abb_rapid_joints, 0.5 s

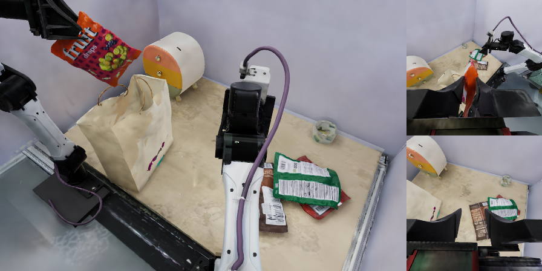R joints 29 57 69 -32 9 4, 294 -165 342, 88 32 -36, 34 -94 0, 61. L joints -75 72 145 -84 -28 -12, 121 163 556, 69 -70 -18, -70 -71 11, 27. Camera -184 -364 819, 56 39 -73, 58 -82 0
T_ROB_R: MoveAbsJ [29.3,57.3,69.2,-32.2,8.9,3.8], vmax, fine, tool0;
T_ROB_R: g_MoveTo 60.7;
T_ROB_L: MoveAbsJ [-74.7,72.0,145.2,-84.4,-28.1,-11.8], vmax, fine, tool0;
T_ROB_L: g_MoveTo 26.6;

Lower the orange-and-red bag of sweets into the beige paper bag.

T_ROB_R: g_MoveTo 59.5;
T_ROB_L: MoveAbsJ [-76.0,67.8,135.6,-93.4,-33.0,-21.4], vmax, fine, tool0;
T_ROB_L: g_MoveTo 0.0;
